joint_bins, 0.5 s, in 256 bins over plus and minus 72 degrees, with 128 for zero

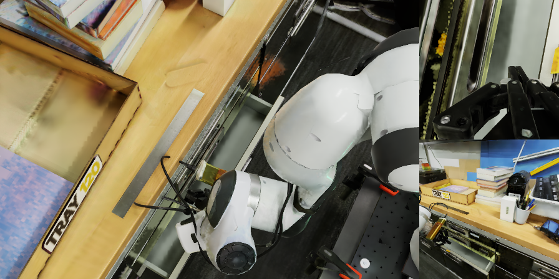R joints 11 35 12 -128 -92 139 8, 508 135 115, 43 -43 -79, -90 -22 -37, 0. Camera 316 446 1300, 20 -34 -92, -86 -51 0

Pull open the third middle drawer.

125 127 130 125 133 132 126 0
